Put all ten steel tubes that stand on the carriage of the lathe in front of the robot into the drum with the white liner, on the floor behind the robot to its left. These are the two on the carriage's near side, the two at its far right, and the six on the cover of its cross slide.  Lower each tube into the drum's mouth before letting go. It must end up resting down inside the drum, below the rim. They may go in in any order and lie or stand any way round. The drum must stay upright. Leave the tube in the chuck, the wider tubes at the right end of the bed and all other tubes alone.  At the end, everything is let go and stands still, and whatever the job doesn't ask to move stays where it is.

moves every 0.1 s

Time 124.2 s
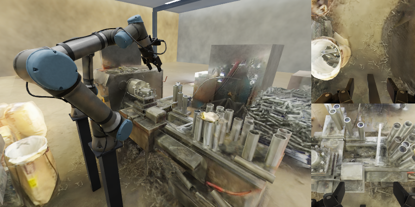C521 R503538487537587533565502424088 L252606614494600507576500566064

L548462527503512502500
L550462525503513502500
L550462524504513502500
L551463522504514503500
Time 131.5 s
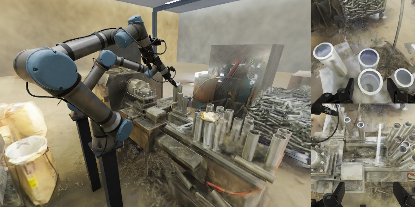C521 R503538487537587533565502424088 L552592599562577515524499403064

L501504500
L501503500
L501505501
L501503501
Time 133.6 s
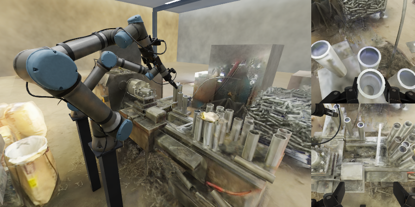C521 R503538487537587533565502424088 L554596600562577515524500403045

L500498500500500500460
L500498500500500500460
L500498500500500500460
L500494500
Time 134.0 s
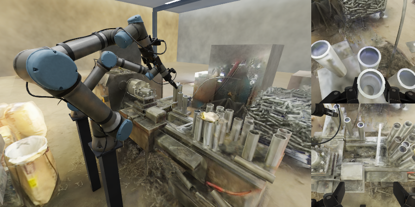C521 R503538487537587533565502424088 L554596600562577515524500403045

L500490500
L500475500
L499463500
L487449501
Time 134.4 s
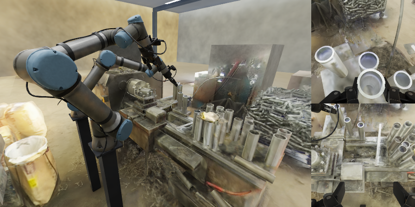C521 R503538487537587533565502424088 L553588599562577515524500403045

L474445502500499500490
L459446504500498500490
L454453504500497500490
L448459504501497499490
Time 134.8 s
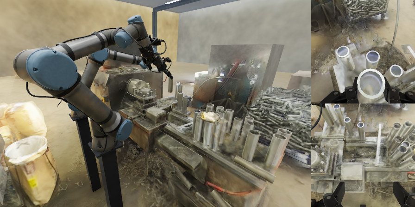C521 R503538487537587533565502424088 L539570601561577517526500404045

L447460504501497499490
L445462504500497499490
L445462505500496500490
L445463504500496500490
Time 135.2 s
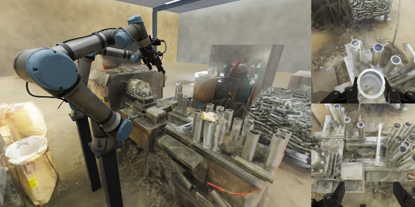C521 R503538487537587533565502424088 L519556602561577519530500405045

L445463504500495500490
L444464504500495499490
L444464504500495499490
L444464504501495499490
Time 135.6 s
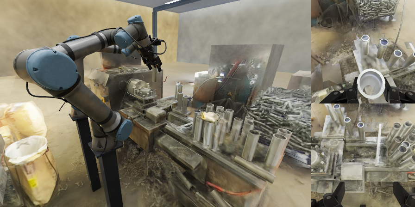C521 R503538487537587533565502424088 L498543604560577523536500407045

L445464504500495500490
L444465504500495500490
L444465504500495500490
L444465504501495500490
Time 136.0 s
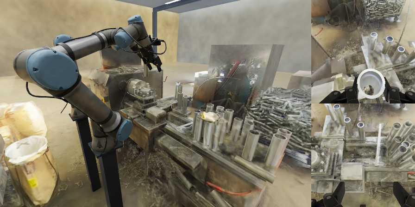C521 R503538487537587533565502424088 L478531605558577527542500409045

L444465504500494500490
L444465504500494500490
L444465504500494499490
L445465504501494499490
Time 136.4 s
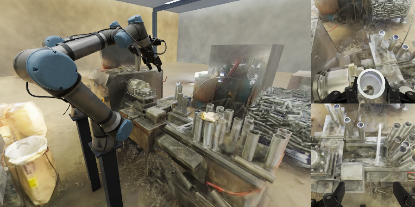C521 R503538487537587533565502424088 L457518607556577531549500413045

L445464504500493499490
L445465504500493500490
L444463504500493500490
L444464504501493500490
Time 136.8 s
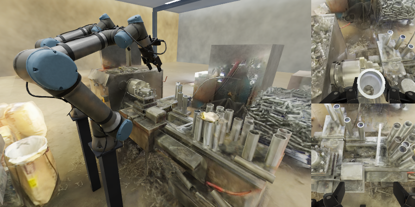C521 R503538487537587533565502424088 L436506608552577536557500418045

L444463504501493500490
L445464504501493499490
L445464504500493499490
L445464504500493499490
